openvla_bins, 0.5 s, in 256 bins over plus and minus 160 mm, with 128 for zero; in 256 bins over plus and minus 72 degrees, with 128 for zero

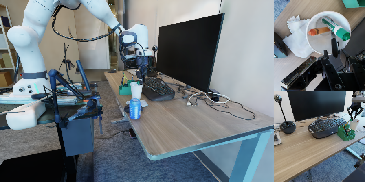R 37 -62 914, 4 95 31, 42 -30 86, 31. Camera 372, 1 -94 -34

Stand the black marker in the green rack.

128 128 128 128 128 128 88
